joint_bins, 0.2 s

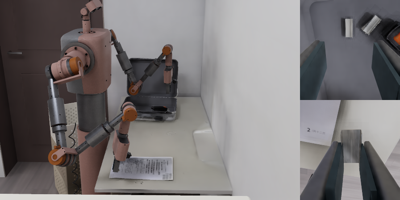R joints 108 -58 -91 -114 39 140 -4, 226 -458 66, -21 -8 -97, 33 -94 0, 11. L joints -114 -93 97 -118 0 142 -3, 412 417 143, 1 0 -100, -8 -100 0, 33. Camera 518 -1776 879, -10 93 -34, 99 10 0

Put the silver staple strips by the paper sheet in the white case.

147 125 135 121 136 157 132 0 128 128 128 128 128 128 128 110
